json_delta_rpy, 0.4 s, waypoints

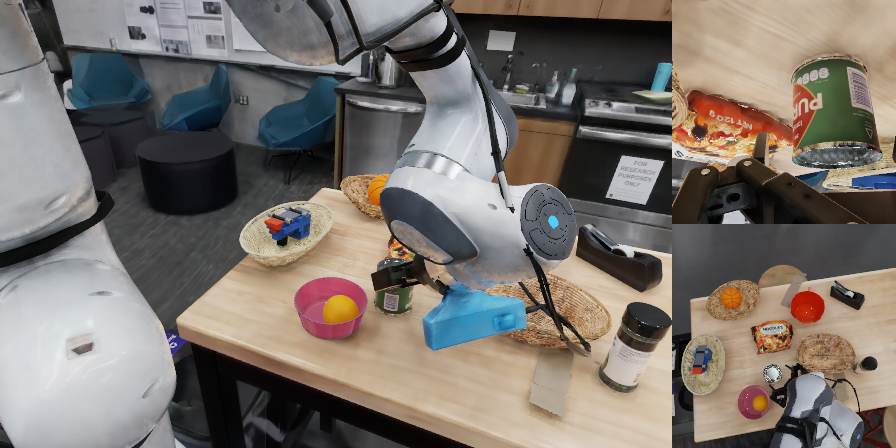R 432 -120 71, 46 54 -70, -77 63 -2, 88. Camera -99 -320 482, 73 47 -49, 55 -84 2

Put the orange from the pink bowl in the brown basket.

{"arm": {"position": {"x": -43.0, "y": 4.3, "z": 46.6}, "rotation": {"roll": -10.3, "pitch": 5.5, "yaw": 6.8}, "grip": 0.78}}
